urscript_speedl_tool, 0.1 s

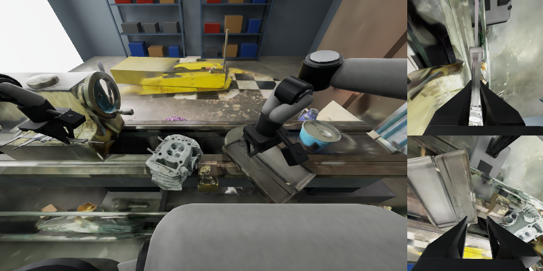R 158 336 257, -5 100 -3, -91 -6 -42, 38. L -440 329 301, 3 100 -5, -17 -5 -98, 15. Base. Camera 518, 0 72 70, 100 0 0

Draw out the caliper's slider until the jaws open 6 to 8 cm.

speedl(in_tool([0.006, -0.010, -0.006, 0.11, -0.05, -0.26]), a=5) # right
rq_move(146) # right
speedl(in_tool([-0.049, -0.034, 0.024, 0.34, -0.02, -0.03]), a=5) # left
rq_move(255) # left
set_base([0.000, 0.000, 0.00])
